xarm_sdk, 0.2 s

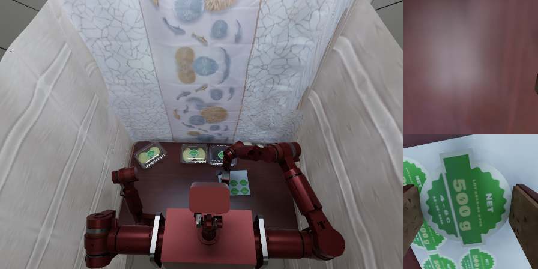R 407 -95 70, -1 -1 -100, 99 -10 0, 48. L 333 416 129, 24 1 -97, 97 -2 24, 74. Camera -130 0 1373, 54 3 -84, 3 -100 -2
right.set_servo_cartesian([406.8, -94.8, 69.7, -179.7, 0.7, 84.2])
right.set_gripper_position(552)
left.set_servo_cartesian([333.4, 415.8, 129.1, 166.1, -1.0, 88.9])
left.set_gripper_position(850)

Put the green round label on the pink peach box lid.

right.set_servo_cartesian([424.5, -108.5, 116.5, -179.8, 0.5, 84.0])
right.set_gripper_position(466)
left.set_servo_cartesian([333.5, 415.8, 129.2, 166.1, -1.0, 88.9])
